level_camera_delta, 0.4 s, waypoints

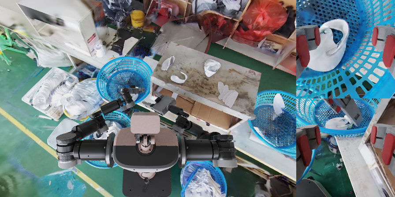R 12 1190 637, -50 63 59, 74 -5 68, 106. L -101 1293 782, 13 83 54, 99 -10 -9, 106. Camera 1028, 0 88 47, 100 0 0

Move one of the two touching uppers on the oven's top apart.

R500500500501498500500 L500512494499499500500
